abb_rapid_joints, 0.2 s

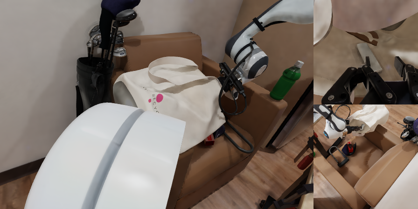R joints -37 51 29 -116 78 133 -8, 578 115 54, 33 87 -38, 88 -14 46, 50. Camera 279 680 482, 53 -60 -60, -70 -71 9
MoveAbsJ [-36.7,51.3,28.6,-116.2,77.9,133.1,-8.4], vmax, fine, tool0;
g_MoveTo 50.4;

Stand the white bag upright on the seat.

MoveAbsJ [-40.3,45.7,26.2,-119.7,74.2,127.7,-5.9], vmax, fine, tool0;
g_MoveTo 50.5;
